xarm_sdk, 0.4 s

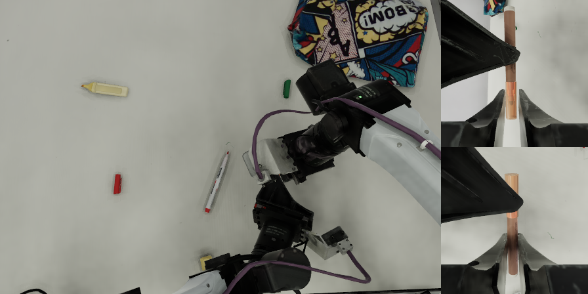R 285 -139 89, -16 43 -89, 94 35 -1, 10. L 260 -107 83, 86 -44 -27, -35 -12 -93, 12. Camera 143 0 758, 27 -1 -96, -4 -100 -1
right.set_servo_cartesian([284.6, -139.2, 89.4, -179.7, -27.3, 110.1])
right.set_gripper_position(99)
left.set_servo_cartesian([260.1, -106.8, 82.5, -106.4, -14.7, -112.8])
left.set_gripper_position(120)

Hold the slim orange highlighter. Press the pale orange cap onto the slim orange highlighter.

right.set_servo_cartesian([284.2, -138.0, 89.2, -179.4, -27.7, 109.8])
right.set_gripper_position(0)
left.set_servo_cartesian([260.6, -106.1, 83.0, -106.2, -14.5, -112.5])
left.set_gripper_position(339)
